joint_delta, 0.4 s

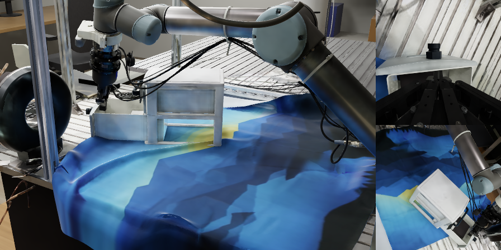R joints 3 -40 44 -111 -105 -25, 903 69 91, 31 -24 -92, 40 -84 36, 1. Camera 33 1107 564, 44 -82 -37, -88 -48 1

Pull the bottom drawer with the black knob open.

R492500500485532491499
